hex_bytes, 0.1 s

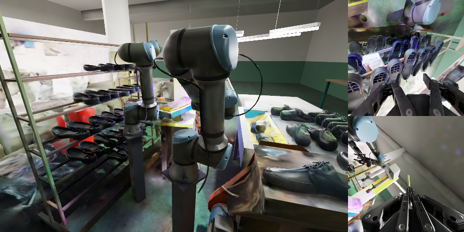R 207 9 931, -9 -53 85, 56 -73 -40, 6. L -332 132 1491, -64 74 -21, -37 -54 -76, 66. Camera 523, 0 33 94, 100 0 0

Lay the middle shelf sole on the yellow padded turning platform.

800800800800800800FFF8BF79291A7167B39783EB
